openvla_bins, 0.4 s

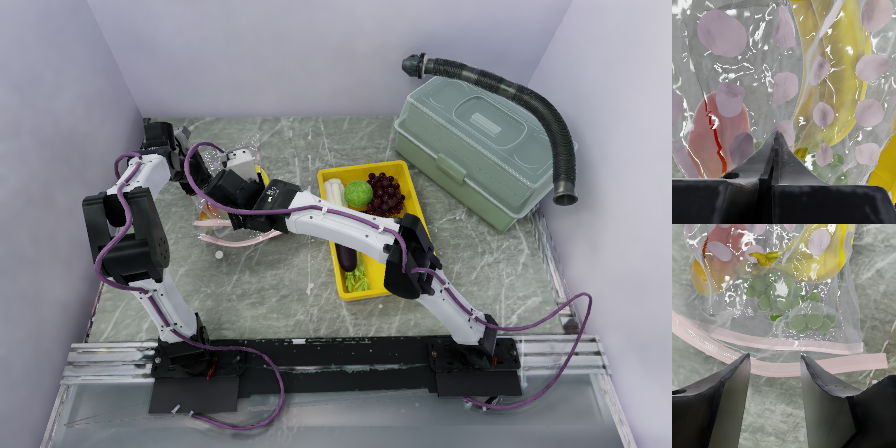R -199 -31 919, -35 -25 91, 90 -35 25, 39. L -307 -99 1043, 26 -5 96, 84 -48 -25, 0. Camera 942, 1 -51 -86

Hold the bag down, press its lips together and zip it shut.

128 133 135 127 129 128 116 128 128 128 128 128 128 0
